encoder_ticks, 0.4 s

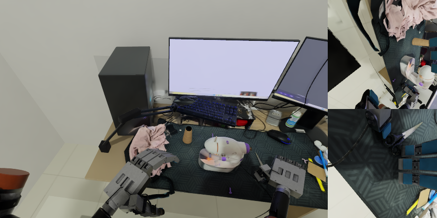R joints 105 -76 19 67 -64 -97 -67, 468 -479 15, 6 -10 -99, -31 94 -11, 35, tips -97 -63 137, -104 -119 139, -71 -123 130, -45 -140 127. L joints -121 -86 13 105 70 -70 72, 344 23 155, 0 -42 -91, 99 -10 5, 145, tips -105 36 147, -158 206 126, -127 222 126, -95 235 127. Torso joints 525. Base. Camera 128 1 743, 75 1 -66, 0 -100 -1
3243,1188,2260,2814,1316,939,1288,35,-97,-63,137,-104,-119,139,-71,-123,130,-45,-140,127,673,1068,2197,3239,2843,1253,2863,145,-105,36,147,-158,206,126,-127,222,126,-95,235,127,525,0,0,2048

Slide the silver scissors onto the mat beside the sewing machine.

3246,1269,2236,2857,1292,1042,1327,35,-97,-63,137,-105,-119,139,-71,-123,129,-45,-140,127,673,1068,2197,3239,2843,1253,2863,144,-104,36,147,-158,206,126,-127,222,126,-95,234,127,525,0,0,2047
